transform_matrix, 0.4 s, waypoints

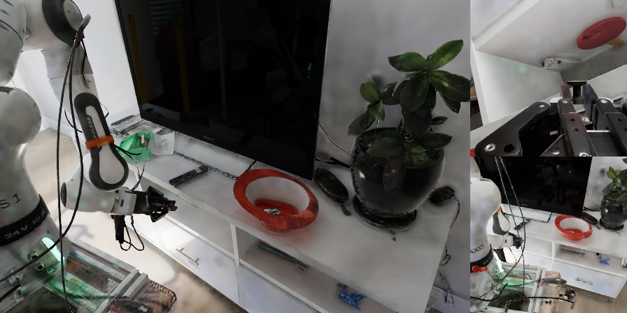R 395 -16 -11, 73 -39 -56, 63 71 32, 18. Camera -173 -640 685, 72 44 -54, 48 -88 -8
matrix: -0.275 0.627 0.729 0.395 0.586 0.710 -0.391 -0.016 -0.763 0.319 -0.562 -0.011; gripper: 0.018

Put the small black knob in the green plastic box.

matrix: 0.037 0.858 0.513 0.423 0.872 0.222 -0.435 0.022 -0.487 0.463 -0.740 0.076; gripper: 0.000
